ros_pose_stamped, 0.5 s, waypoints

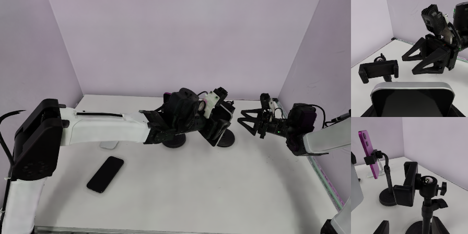R 404 -239 179, 48 87 -8, 87 -49 -6, 47. L 337 -135 232, 54 -79 -29, -84 -54 -8, 71. Camera -152 -2 645, 76 2 -65, 3 -100 1
right_pose: {position: {x: 0.4035, y: -0.2389, z: 0.1789}, orientation: {x: -0.643, y: -0.356, z: -0.574, w: 0.361}}
right_gripper: {position: 0.0475}
left_pose: {position: {x: 0.3365, y: -0.1348, z: 0.2319}, orientation: {x: 0.695, y: -0.405, z: 0.536, w: 0.255}}
left_gripper: {position: 0.0711}

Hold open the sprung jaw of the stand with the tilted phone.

right_pose: {position: {x: 0.3829, y: -0.2706, z: 0.2025}, orientation: {x: -0.625, y: -0.374, z: -0.584, w: 0.359}}
right_gripper: {position: 0.0479}
left_pose: {position: {x: 0.3085, y: -0.0916, z: 0.1897}, orientation: {x: 0.810, y: -0.385, z: 0.397, w: 0.194}}
left_gripper: {position: 0.0296}
